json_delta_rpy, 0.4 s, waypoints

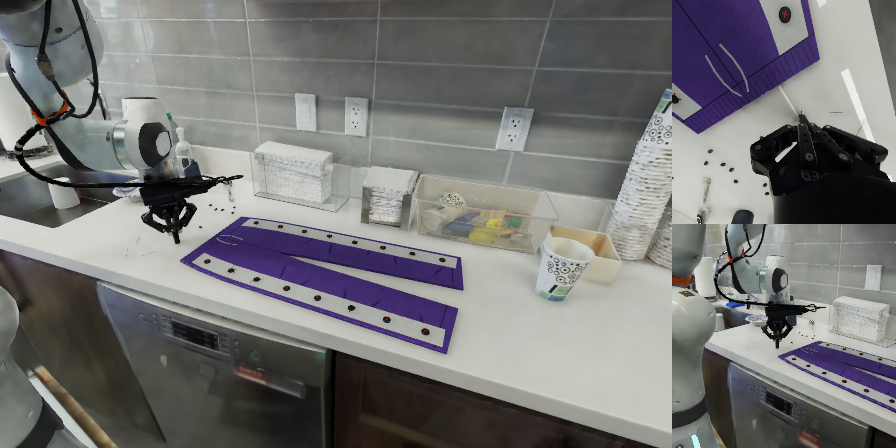R 440 288 13, 0 -1 -100, -94 35 0, 1. Camera 28 -467 481, 74 47 -49, 55 -84 1

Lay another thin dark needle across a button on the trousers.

{"arm": {"position": {"x": 13.8, "y": -2.9, "z": 40.0}, "rotation": {"roll": 0.0, "pitch": 0.1, "yaw": -6.9}, "grip": 0.00}}
